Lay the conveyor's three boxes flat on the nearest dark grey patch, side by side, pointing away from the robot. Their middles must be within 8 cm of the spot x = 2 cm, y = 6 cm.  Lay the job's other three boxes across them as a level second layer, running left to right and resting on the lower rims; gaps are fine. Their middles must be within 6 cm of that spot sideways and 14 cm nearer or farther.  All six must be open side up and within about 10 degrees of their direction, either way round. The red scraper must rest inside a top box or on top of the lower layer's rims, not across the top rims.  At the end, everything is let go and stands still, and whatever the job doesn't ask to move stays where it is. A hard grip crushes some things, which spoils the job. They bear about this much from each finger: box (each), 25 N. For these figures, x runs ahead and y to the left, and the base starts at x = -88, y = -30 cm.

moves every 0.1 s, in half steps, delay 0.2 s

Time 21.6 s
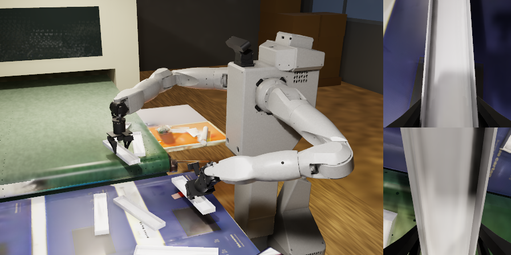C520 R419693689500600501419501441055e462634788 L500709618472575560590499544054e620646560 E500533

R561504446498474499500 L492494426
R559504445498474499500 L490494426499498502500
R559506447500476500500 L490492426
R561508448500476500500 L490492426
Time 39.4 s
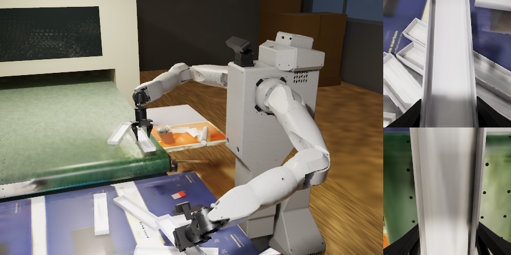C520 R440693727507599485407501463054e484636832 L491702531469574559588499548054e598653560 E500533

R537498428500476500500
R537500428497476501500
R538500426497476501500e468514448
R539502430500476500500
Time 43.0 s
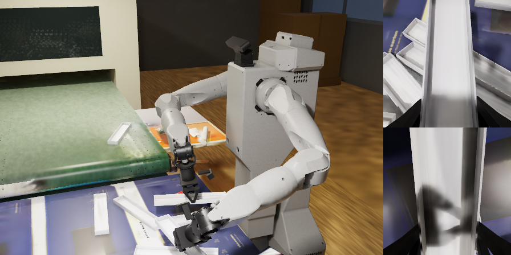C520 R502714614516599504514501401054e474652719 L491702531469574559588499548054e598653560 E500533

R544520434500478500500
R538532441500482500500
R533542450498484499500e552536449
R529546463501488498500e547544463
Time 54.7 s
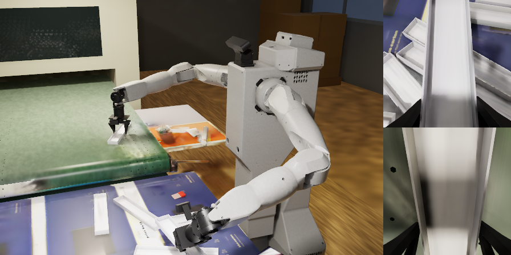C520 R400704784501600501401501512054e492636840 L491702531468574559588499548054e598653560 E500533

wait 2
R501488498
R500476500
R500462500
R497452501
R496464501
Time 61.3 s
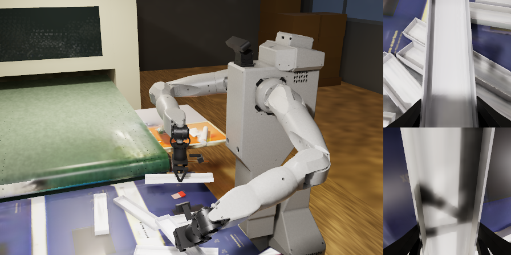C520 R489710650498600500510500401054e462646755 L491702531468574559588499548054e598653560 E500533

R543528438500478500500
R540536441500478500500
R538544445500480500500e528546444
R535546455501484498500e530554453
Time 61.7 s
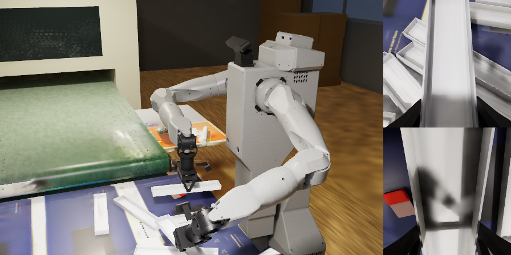C520 R496715639499600500525501403054e466652743 L491702531468574559588499548054e598653560 E500533

R532544472501488496500
R521536481501492498500
R506530487
R501530492e517538499
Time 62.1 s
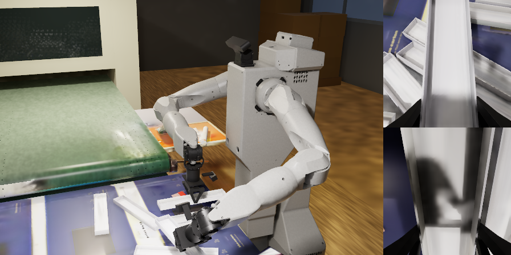C520 R502725633499600501533501406054e470660736 L491702531468574559588499548054e598653560 E500533

R501530498e517544505
R508528502
R508524502
R502514494
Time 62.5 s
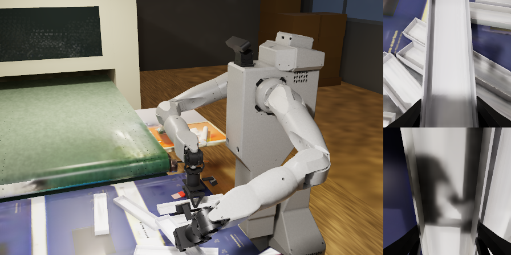C520 R502730632499600500533500406054e472664736 L491702531468574559588499548054e598653560 E500533

R499510489
R501514490e514526496
R504508493e515528499
R510512495
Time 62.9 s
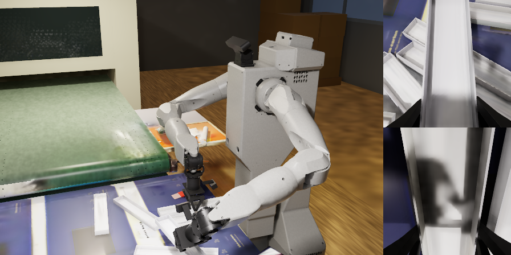C520 R501732631498600500533501406054e473667736 L491702531468574559588499548054e598653560 E500533

R509514497
R504506495
R501504496500500500507
R501502496
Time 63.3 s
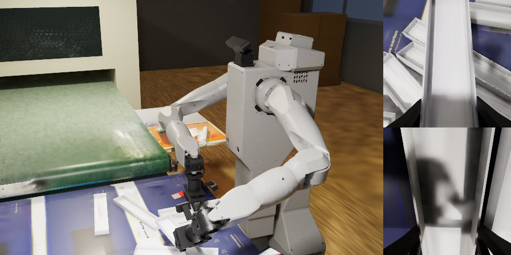C520 R502733631499600501533501406054e475670735 L491702531468574559588499548054e598653560 E500533

R501502496
R499502496
R499502496
R501502496
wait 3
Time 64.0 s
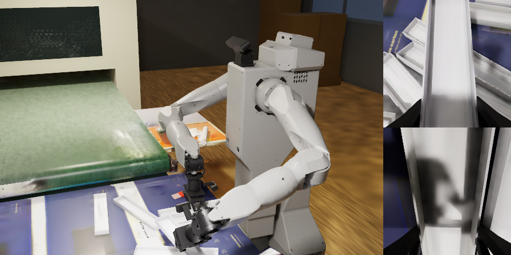C520 R502733630499600501533501406054e475670735 L491702531468574559588499548054e598653560 E500533

R499500496
R501500492
R500500494498500499514
R499500496498500499507
hold
R501498504
R501498504
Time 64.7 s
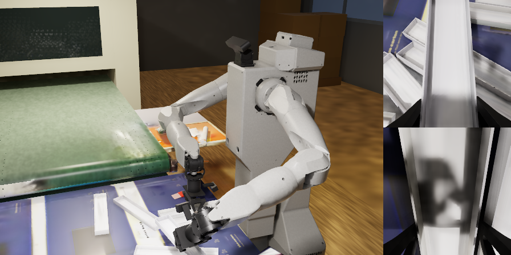C520 R502733629499600500533500405062e475670734 L491702531468574559588499548054e598653560 E500533

R501498504
hold
R502478501
R502458501
R499438504
R492424506
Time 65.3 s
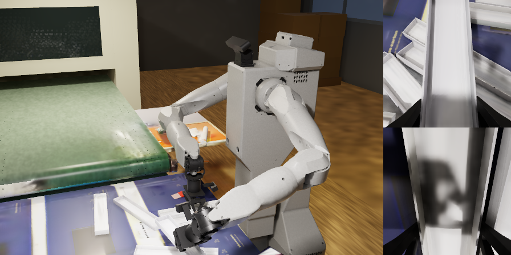C520 R503732630500600501533501406062e474668734 L491702531468574559588499548054e598653560 E500533

R476430522499504502500 Le504486495
R469444538500508500500 Le504484495
R462458553502510501500 L499490496
R458466558502510501500e465448556 L497488495
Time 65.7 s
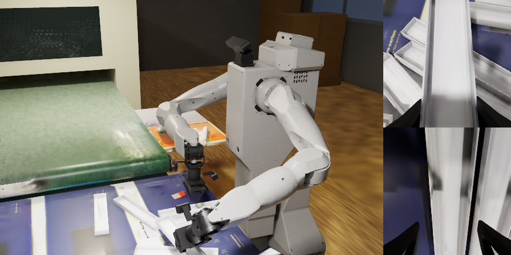C520 R500718632500600499532499405062e471663738 L492704532470575559588497548054e598652560 E500533

R460472561502508501500e466444561 L505504518
R452464560499508504500 L508514540
R450462558497510503500 L511512558501504498500
R457472562500510500500 L519520560501506496500
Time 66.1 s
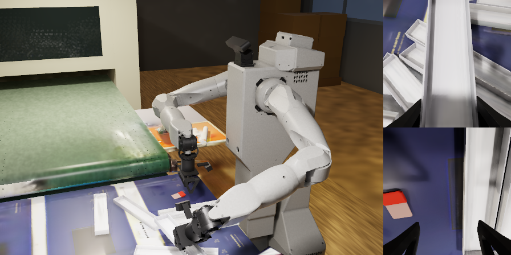C520 R494712643500600500527501404062e466656748 L490700534467574558587501549054e601650559 E500533

R461476563502510501500e483460566 L518520562
R462474561502510501500e484456564 L516520562501504498500
R456468559499510502500 L519520560
R452464558497512501500 L518520562501504496500
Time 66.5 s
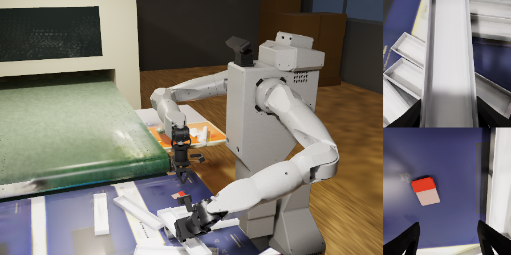C520 R487709656500600502522502402062e463651761 L492703545469574559589501546054e607647559 E500533

R457472562499510502500 L518518562
R459476563500510500500e496466566 L516518562501504496500
R461476563502510501500e498464566 L517518564
R457472562501510503500 L518518562503504499500
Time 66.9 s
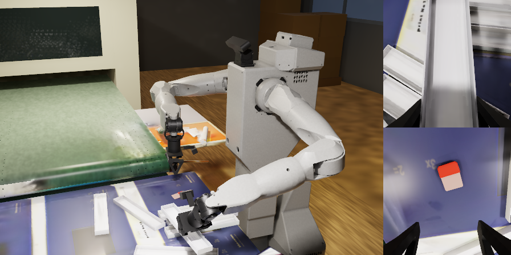C520 R479703666500600501515500401062e462646773 L494704557471575560590501543054e612644558 E500533

R457474562499510502500 L520520563
R461476563500510500500 L518520562501504496500
R459480564500510500500 L517520564501504496500
R459478564500510500500 L515518564
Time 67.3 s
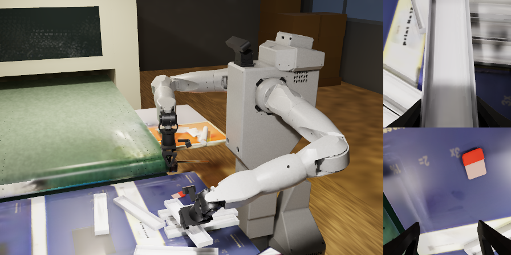C520 R472699678500600501509501400062e463641786 L496707569472575560591501541054e615641558 E500533

R459478563500510500500 L518520562501504496500
R460480565500510500500e515472564 L521520561501504496500
R460482565499508502500e518474562 L518518562501504498500
R459480564499508502500 L520518563
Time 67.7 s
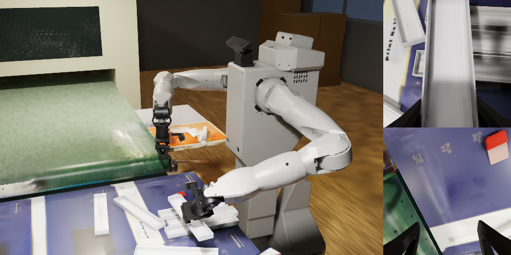C520 R465696690501600501503501400062e466638798 L497708581474574561592501539054e617639558 E500533

R459484564500510500500 L518520562501504496500
R460486565500510500500 L518520562501504496500
R461486563500510500500 L517520564503504497500
R459486564499510502500 L519520567503504497500
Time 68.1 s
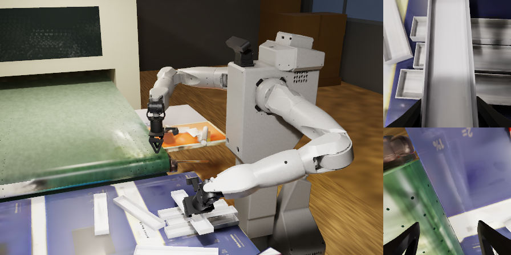C520 R457693702500600501498501400062e470635809 L499710592475575562593501536054e618639558 E500533

R459486563499510502500 L518526562501504498500
R459488564500510500500 L517530560
R459488564500510500500 L514546548503504497500
R458488566500512500500 L513558538
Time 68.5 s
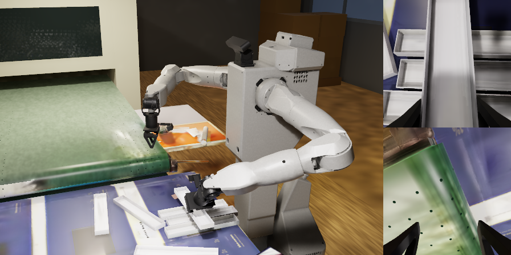C520 R451692713500600501493501400062e475634819 L501713603476575562594502534054e618640559 E500533

R473490544500508500500 L510546522
R476492536500506500500 L509538511
R476492535500506500500 L505534504
R477492535 L504534501
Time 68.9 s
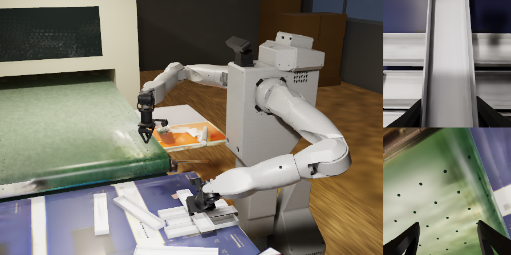C520 R445690723500600501487501401062e479633826 L503721609479574564595499532054e616644559 E500533

R481492528 L505528504
R485494522499504502500 L508522507
R488494519 L507516504
R488494519500504500500 L507514504
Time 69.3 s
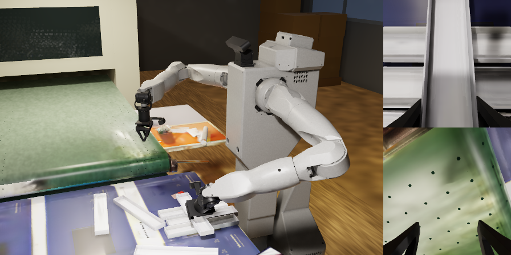C520 R442690728500600501485501401062e481632829 L502724608478574563595500533054e616646560 E500533

R488492519 L507514504
R487492515 L507516504
R489494515499502502500 L507516504
R489494515 L507514504
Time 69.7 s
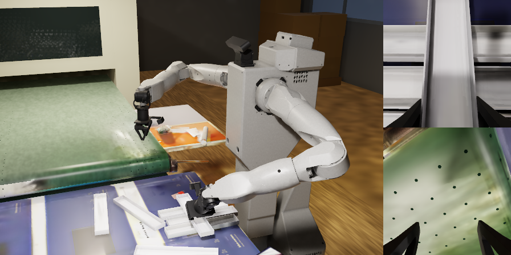C520 R440689731500600501483501401062e482632831 L502725608478574563595500533054e616647560 E500533

R491496514500504500500 L507512504
R493496508 L507512504
R495494503 L505508504
R497494501
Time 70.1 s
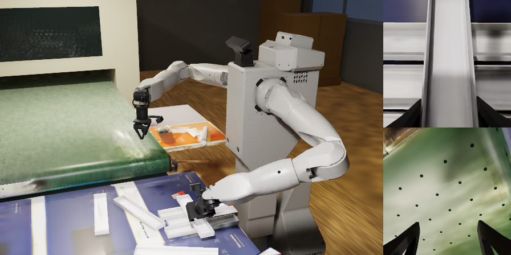C520 R438689733500600501482501402062e483632832 L503727608479574563595499533054e616647560 E500533

R497496501
hold
hold
hold
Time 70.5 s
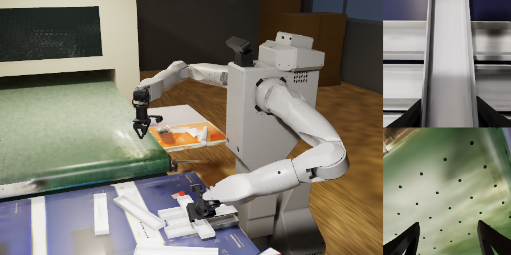C520 R438689733500600501482501402062e483632832 L503727608479574563595499533054e616647560 E500533

L502500501500500500514
L500500500500500500509
L501500498500500500505
hold
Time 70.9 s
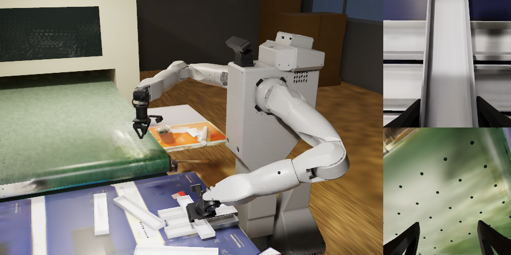C520 R438689733500600501482501402062e483632832 L503727608479574563595499533064e616647560 E500533

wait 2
L498476499
L500456500
L494438500498498499500
L482424498
L458438506497492501509
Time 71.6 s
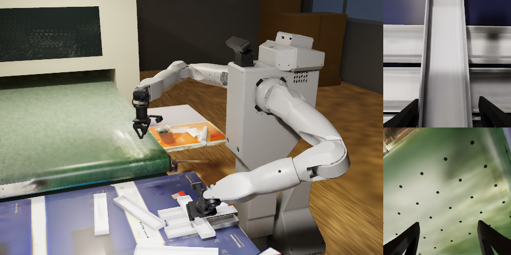C520 R438689733500600501482501402062e483632832 L503722609479574563594498533064e616646559 E500533

L441458515498490499509
L430478524498488499507
L424488528497488501500
L423494524496488501500
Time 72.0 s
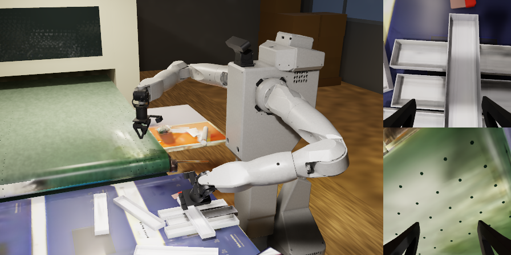C520 R438689733500600501482501402062e483632832 L494712610476576560592498539072e612647559 E500533

L422496521496488499500
L419494523498488499500
L419494525497488501500
L421494523497486501500e438560524
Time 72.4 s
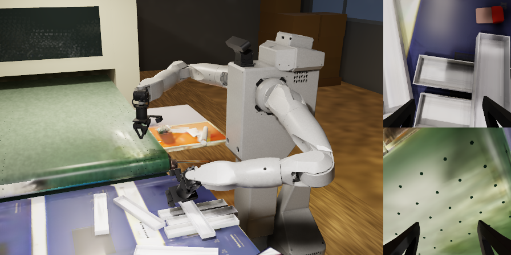C520 R438689733500600501482501402062e483632832 L480712614472578556588498548072e602658562 E500533

L423494524498486499500e435556528
L424498528499488497500
L426506527497488497500
L421494525498488499500
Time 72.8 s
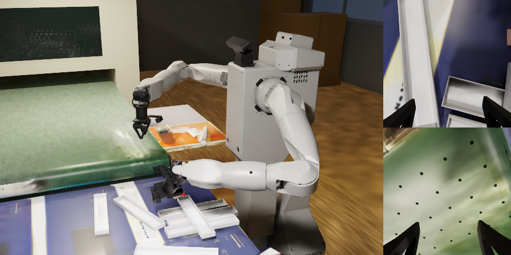C520 R438689733500600501482501402062e483632832 L465712617467580551583498556072e589668566 E500533

L423492524498488499500
L450492513497492501500
L458498514497494501500
L463504511499494497500
